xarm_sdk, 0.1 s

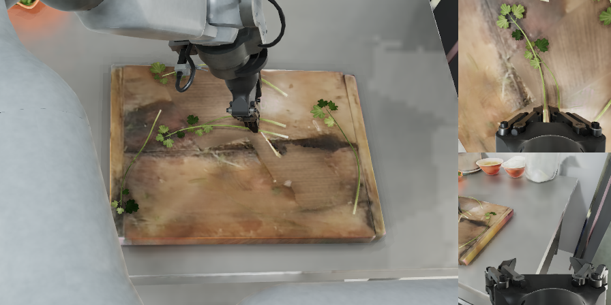R 297 -455 178, 74 30 -60, 38 -92 1, 89. L 491 -17 39, -7 -33 -94, 98 -20 0, 11. Camera 0 198 874, 46 -18 -87, -8 -98 16
right.set_servo_cartesian([297.2, -455.3, 178.1, 178.7, -53.4, 23.6])
right.set_gripper_position(850)
left.set_servo_cartesian([491.4, -16.6, 39.2, -179.9, 20.0, 78.5])
left.set_gripper_position(103)

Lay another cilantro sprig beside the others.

left.set_servo_cartesian([490.9, -16.6, 42.2, -179.9, 19.9, 78.5])
left.set_gripper_position(109)
